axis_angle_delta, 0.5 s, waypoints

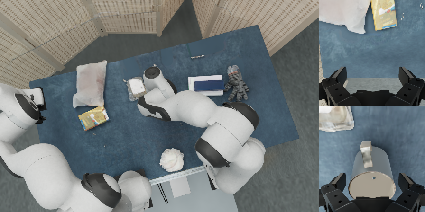R 381 0 64, -26 0 -97, -2 -100 0, 85. L 453 514 305, 0 -1 -100, -100 0 0, 85. Camera 164 51 1352, 16 -4 -99, -26 -97 0

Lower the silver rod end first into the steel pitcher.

right position: 0.5 -0.8 6.1; rotation: 0.04 -0.32 0.95 2.0; gripper: 8.5
left position: 0.1 0.0 0.0; rotation: 0.71 -0.62 0.33 0.3
